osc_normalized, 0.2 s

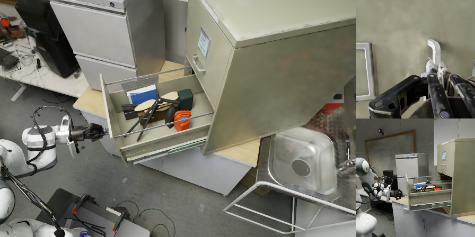R 494 35 219, 59 -76 -26, -17 19 -97, 12. Camera 149 -455 1115, 52 21 -83, 40 -92 2

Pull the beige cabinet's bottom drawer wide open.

[-0.071, 0.084, 0.000, 0.000, 0.000, 0.000, 1.00]
